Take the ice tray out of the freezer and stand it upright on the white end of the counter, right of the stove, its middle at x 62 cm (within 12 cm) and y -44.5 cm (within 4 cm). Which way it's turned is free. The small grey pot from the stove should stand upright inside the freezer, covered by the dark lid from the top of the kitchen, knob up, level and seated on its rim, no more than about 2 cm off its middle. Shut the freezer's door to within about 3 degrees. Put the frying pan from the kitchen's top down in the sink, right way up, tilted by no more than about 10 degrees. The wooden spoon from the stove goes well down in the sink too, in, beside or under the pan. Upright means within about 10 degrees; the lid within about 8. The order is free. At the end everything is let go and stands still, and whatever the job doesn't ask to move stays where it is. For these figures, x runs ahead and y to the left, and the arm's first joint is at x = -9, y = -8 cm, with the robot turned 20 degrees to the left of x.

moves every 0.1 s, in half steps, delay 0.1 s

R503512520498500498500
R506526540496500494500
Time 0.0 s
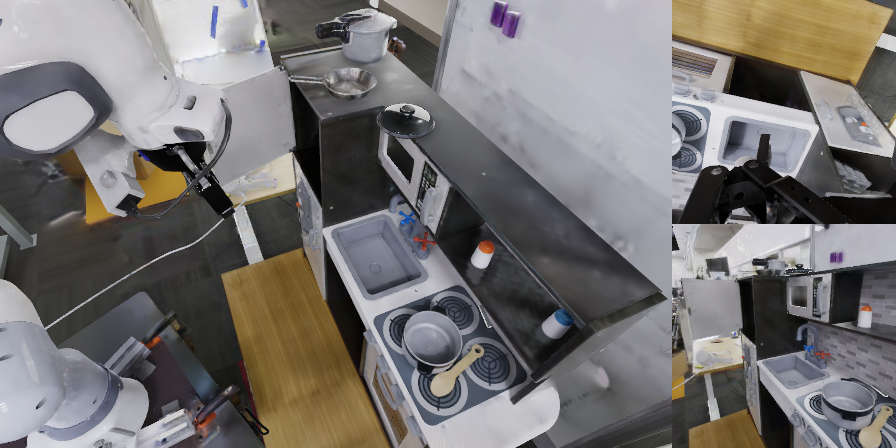C548 R451608360512597523438490578089e352558269

R513552580494502488488
R518574611489504484488
R523592635485506481482
R528600647483506479492
R530604653483506479484
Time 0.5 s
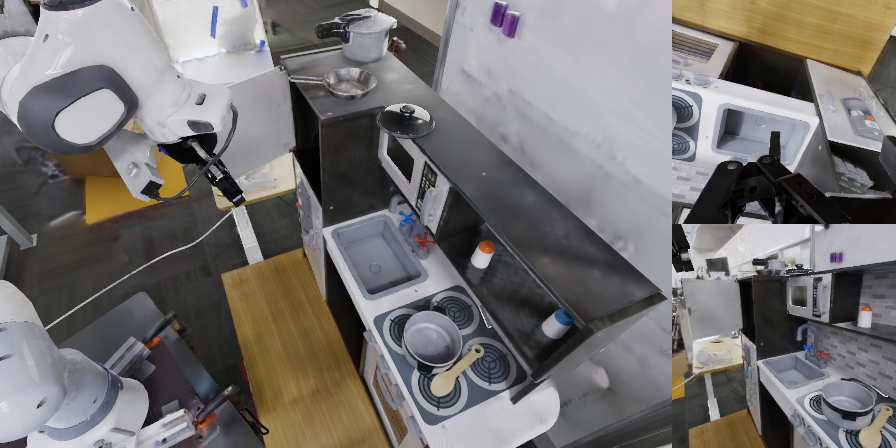C548 R453618375521596518438498579072e357553277

R532604655483504479491
R536600655483506481484
R542596659485506481491
R550592662487508480486
R554592668491508480492
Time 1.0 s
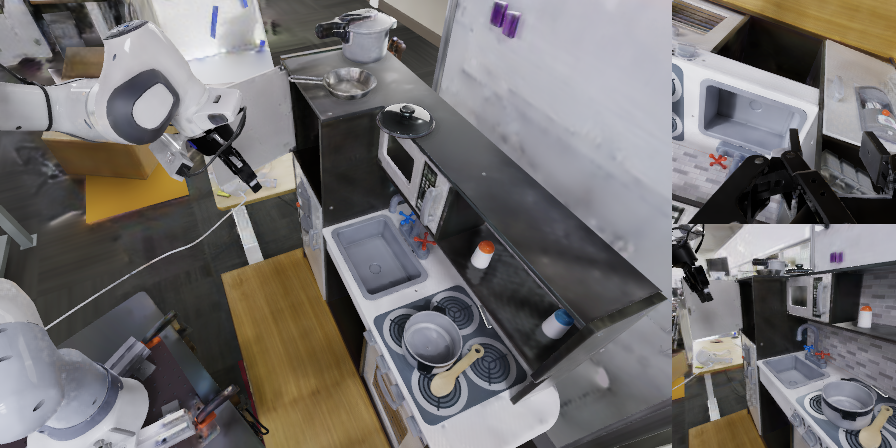C548 R456638402536593508441516579049e372545299

R567586672501512482488
R577582677509514484493
R595570677521518485491
R609560674531522485500
R616546662542524486500
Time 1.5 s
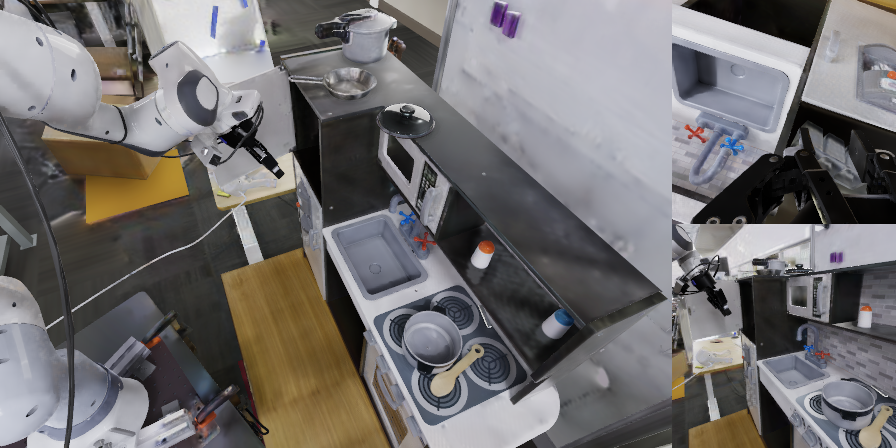C548 R466653429549587507449522583033e395548323

R620534650548524488500
R601520618542520490500
R581510591536516493500
R550500562522510495500
R528494541514506495500
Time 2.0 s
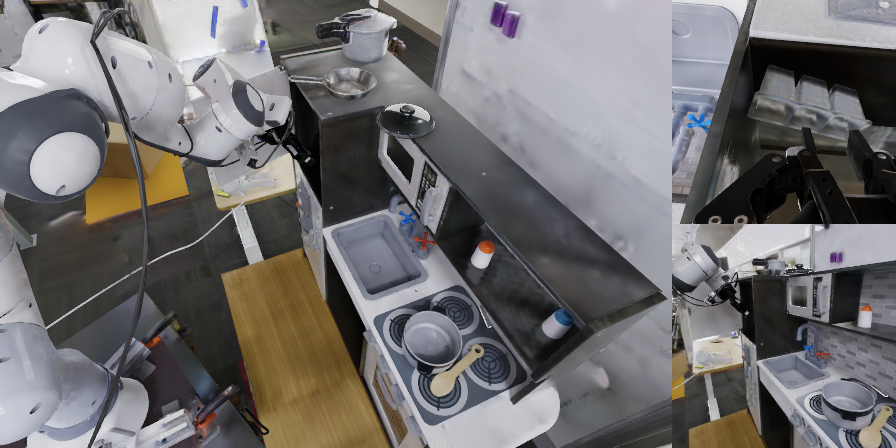C548 R484659449555581520460504592031e412557336

R513490526508504498500
R507490518506502498500
R507490514
R506492512
R506494510
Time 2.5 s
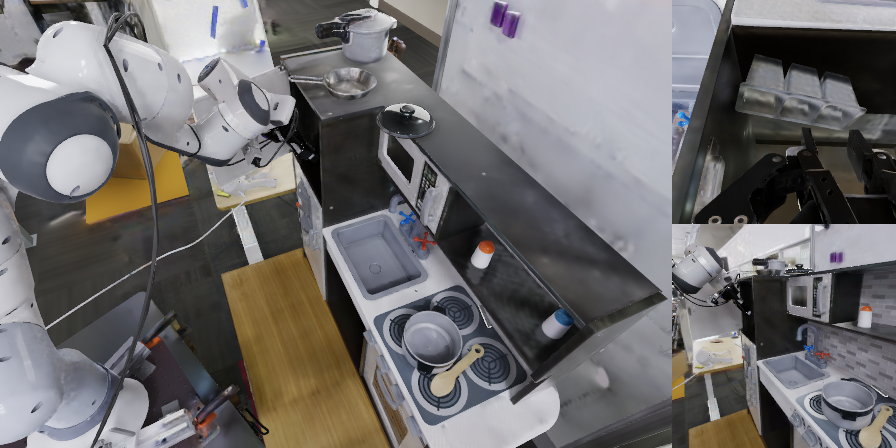C548 R485659453556580523462501593031e414558338

R504498506
R502502504
hold
hold
hold
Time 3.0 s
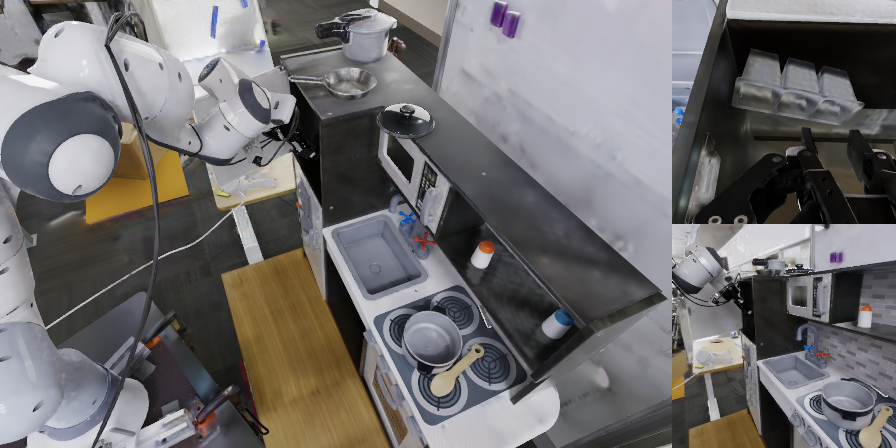C548 R486658454557579523462500593031e414559339

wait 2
R516512505500508496500
R530524511502518492500
R553546520501530486500
R569564527501538484500
R565574530501532486500
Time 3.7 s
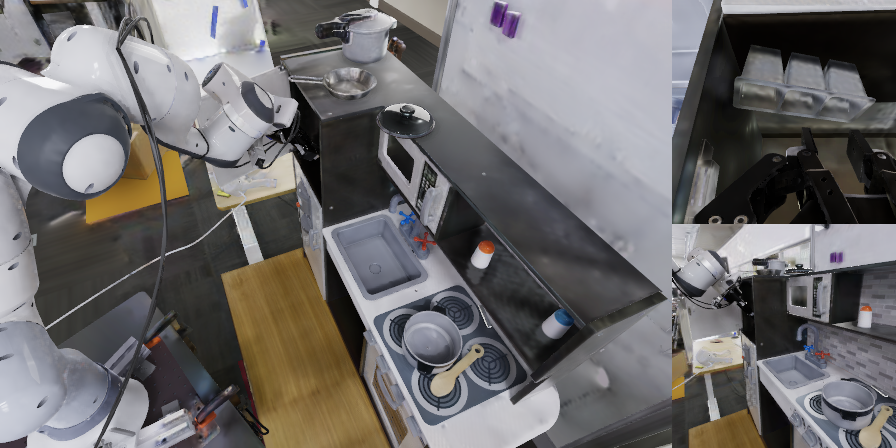C548 R490661455562576519470500595031e415562343

R557578528502526490500
R545566520500516492500
R535552513500510496500
R524526507500506496500
R514508501
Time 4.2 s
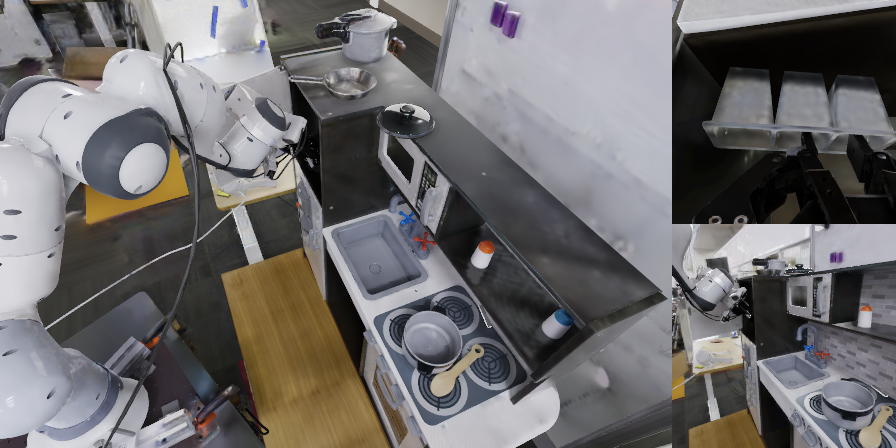C548 R498675458567573513482500598031e420572353

R508498500
R504496498
R504496496
R504498496
R504498496498502500469
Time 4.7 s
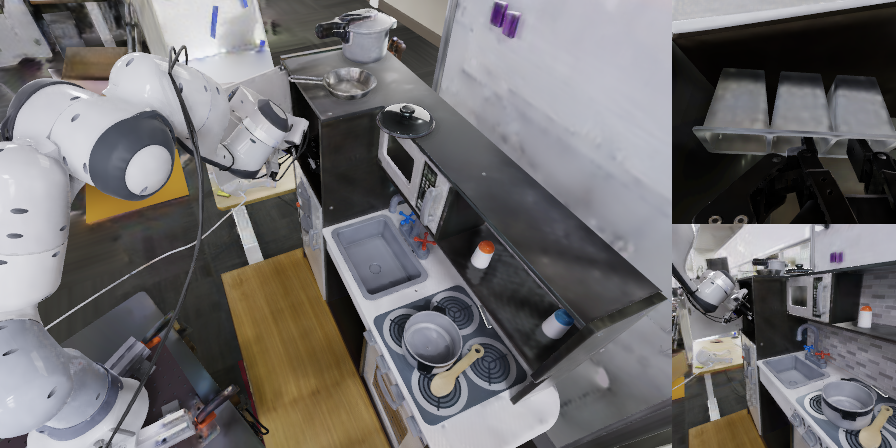C548 R499676459568572513482499598031e420573354

R502500496498502500469
R502500498498502500473
R500502498498502500483
R498502500498500500493
R498502500500500502494
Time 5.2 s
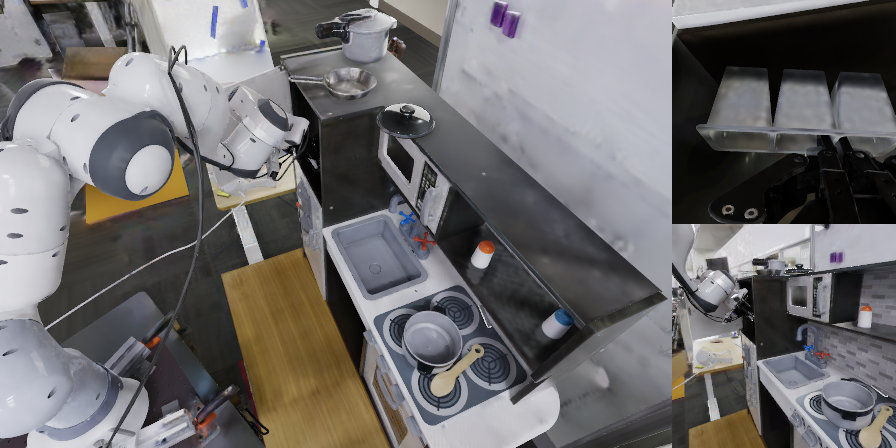C548 R500675458569572511483500599007e420573354

R494490502500500502494
R490478502
R486470505
R482462503
R484468499
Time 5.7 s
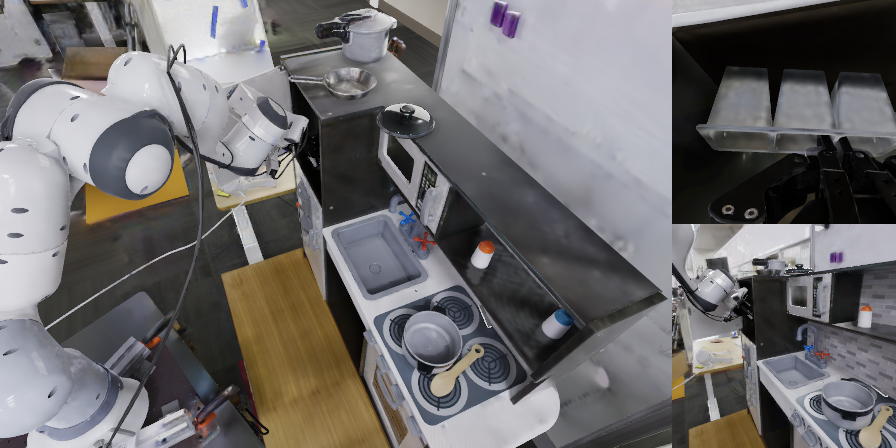C548 R500674460569572512484499599007e420573354

R488474492
R492482490
R494488488
R494490488
R494490488
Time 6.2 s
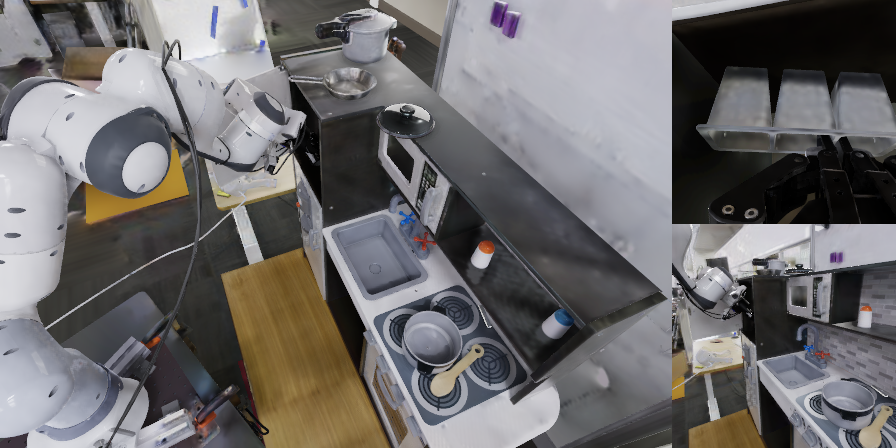C548 R499672461569571512484499599007e419572354

R494490488
R494492488
R494496490
R496500492
R498502494
